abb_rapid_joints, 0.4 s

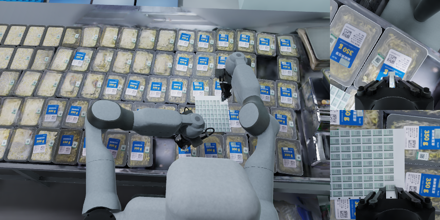R joints 30 79 -115 24 54 -4 -72, 691 -239 93, 0 1 -100, 100 3 0, 22. L joints 149 80 -96 -92 -6 20 66, 403 -42 89, 1 0 -100, -51 86 0, 12. Camera -43 35 1319, 47 2 -88, 5 -100 0
T_ROB_R: MoveAbsJ [29.8,78.6,-115.1,23.9,53.6,-3.5,-72.5], vmax, fine, tool0;
T_ROB_R: g_MoveTo 22.5;
T_ROB_L: MoveAbsJ [149.0,79.5,-96.2,-91.8,-6.5,19.6,66.3], vmax, fine, tool0;
T_ROB_L: g_MoveTo 12.0;

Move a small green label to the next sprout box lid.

T_ROB_R: MoveAbsJ [30.1,78.3,-115.2,24.5,53.4,-3.9,-72.2], vmax, fine, tool0;
T_ROB_R: g_MoveTo 15.7;
T_ROB_L: MoveAbsJ [148.9,79.4,-96.3,-91.8,-6.6,19.5,66.4], vmax, fine, tool0;
T_ROB_L: g_MoveTo 5.1;
